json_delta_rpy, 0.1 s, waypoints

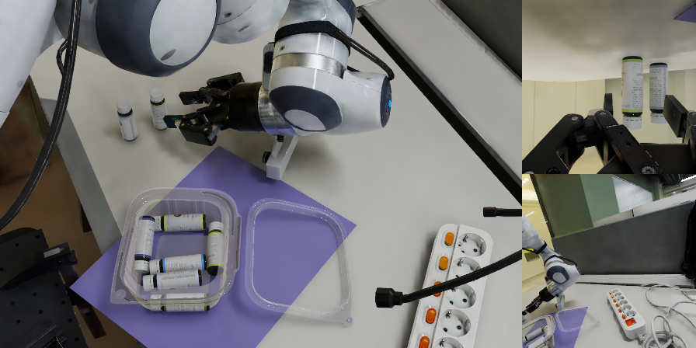R 418 398 53, -62 68 -39, -74 -67 0, 48. Camera 185 -363 864, 28 56 -78, 90 -45 0

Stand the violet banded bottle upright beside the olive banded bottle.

{"arm": {"position": {"x": 14.7, "y": -22.1, "z": 43.6}, "rotation": {"roll": 1.1, "pitch": 0.7, "yaw": -0.2}}}
